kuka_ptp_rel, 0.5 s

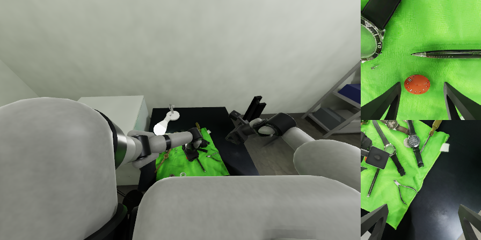R joints 15 60 11 -144 26 67 -33, 444 -223 210, 39 34 -86, 67 -74 1, 89. L joints -30 7 -69 -71 16 68 -17, 411 1 18, -2 -1 -100, -91 -41 2, 54. Torso joints 647. Base. Camera 63 62 709, 70 0 -71, -1 -100 0

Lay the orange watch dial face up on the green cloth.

L: PTP_REL {A1 0.38, A2 -0.97, A3 0.00, A4 2.08, A5 -0.77, A6 -0.45, A7 0.02}
L: GRIP(53.9)
SET_base({forward 0.1, left 0.0, turn_left 0.04})
